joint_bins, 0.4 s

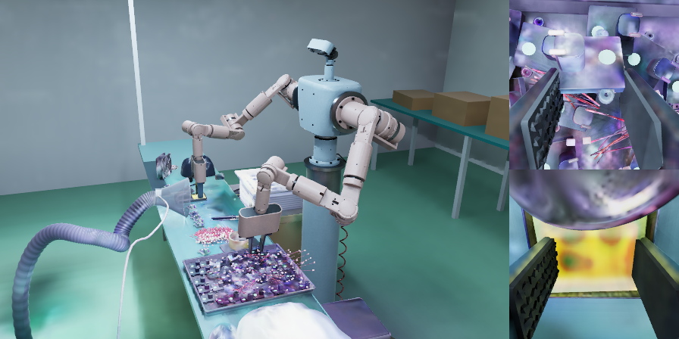R joints -46 73 64 -71 31 105 21, 505 -321 22, 1 0 -100, -5 -100 0, 44. L joints -120 -65 129 -101 -51 97 44, 447 330 61, 0 -28 -96, -100 -1 0, 34. Camera 938 1679 891, -32 -88 -34, -94 34 0

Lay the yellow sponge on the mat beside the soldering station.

128 128 129 129 127 127 129 111 129 129 127 128 128 127 128 0
